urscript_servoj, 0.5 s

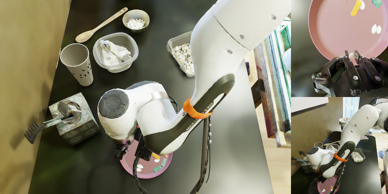R joints 29 59 -2 -82 2 141 39, 621 332 15, -1 0 -100, 23 97 0, 23. Camera 537 537 817, 4 -45 -89, -100 -8 0
servoj([0.5110, 1.0323, -0.0301, -1.4330, 0.0391, 2.4615, 0.6884])
rq_move(189)

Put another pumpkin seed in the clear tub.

servoj([0.5113, 1.0365, -0.0311, -1.4239, 0.0408, 2.4460, 0.6883])
rq_move(255)
